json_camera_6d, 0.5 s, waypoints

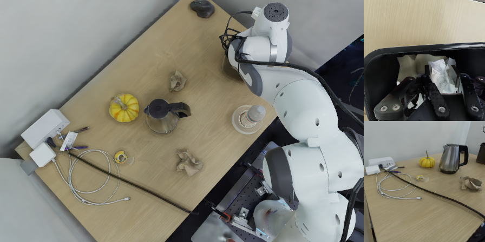R 298 -276 1027, 9 8 99, 85 51 -12, 40. Camera 1069, 0 -22 -98
{"arm": {"position": [0.298, -0.276, 1.027], "rotation": [0.515, -0.857, 0.025, 0.852, 0.509, -0.122], "gripper": 0.040}}

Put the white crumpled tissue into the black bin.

{"arm": {"position": [0.295, -0.287, 1.024], "rotation": [0.518, -0.855, 0.003, 0.850, 0.514, -0.117], "gripper": 0.001}}
